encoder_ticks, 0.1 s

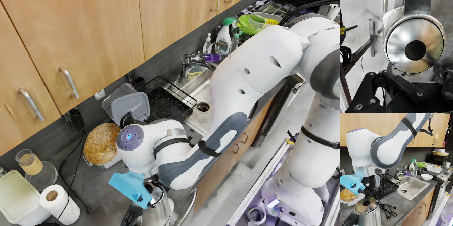R joints -1 9 44 -134 -19 132 142, 369 310 244, 0 -16 -99, 100 8 -1, 85. Camera 86 558 1052, 42 -50 -76, -76 -64 0
2037,2153,2547,527,1834,3551,3658,85

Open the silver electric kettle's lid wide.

2040,2131,2554,543,1851,3518,3657,66
